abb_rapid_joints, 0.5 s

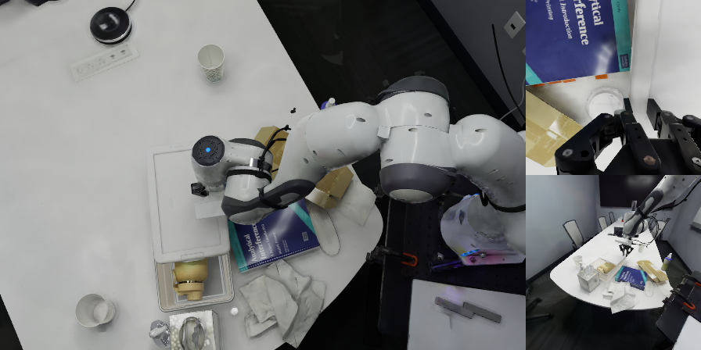R joints 1 44 -1 -101 -2 146 73, 658 -3 153, 1 -1 -100, 96 29 1, 26. Camera 486 355 1483, 5 -31 -95, -99 -15 0
MoveAbsJ [0.6,43.9,-1.3,-101.1,-1.9,146.2,72.9], vmax, fine, tool0;
g_MoveTo 26.2;

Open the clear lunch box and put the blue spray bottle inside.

MoveAbsJ [0.5,46.6,-1.2,-98.7,-1.6,146.0,72.3], vmax, fine, tool0;
g_MoveTo 6.6;
